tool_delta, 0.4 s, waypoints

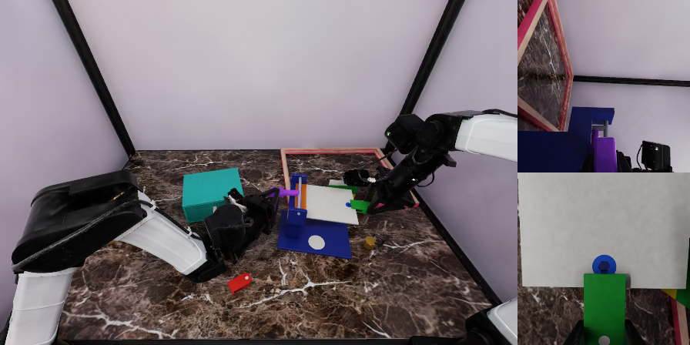R 278 432 375, -36 93 6, 16 0 99, 27. L 41 422 407, 57 -5 82, -11 -99 2, 14. Camera 581, -1 65 76, 100 1 0

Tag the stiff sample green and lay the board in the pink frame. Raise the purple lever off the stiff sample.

R510503501500507498473 L496501500500497500486
